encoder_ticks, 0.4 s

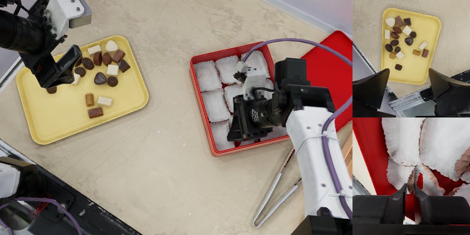R joints 27 134 110 -60 -30 -18, 358 -34 28, -16 48 -86, 68 -58 -45, 12. L joints 17 74 71 -64 20 40, 264 348 179, 43 -23 -88, -45 -89 1, 87. Camera 153 -2 751, 22 14 -96, 53 -85 0
2355,3570,3297,1369,1710,1849,12,2244,2894,2858,1316,2278,2502,87

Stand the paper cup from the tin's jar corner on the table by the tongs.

2355,3570,3297,1369,1710,1849,1,2244,2894,2858,1316,2278,2502,87
